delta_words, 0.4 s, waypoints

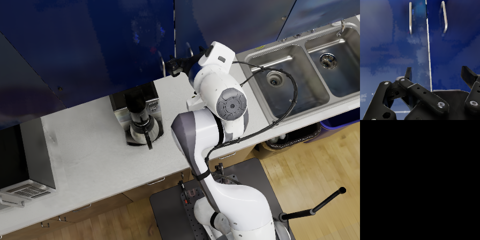R 17 829 514, -27 61 75, -94 0 -34, 88. Camera 1693, 0 94 34, 100 0 0

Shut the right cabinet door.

done
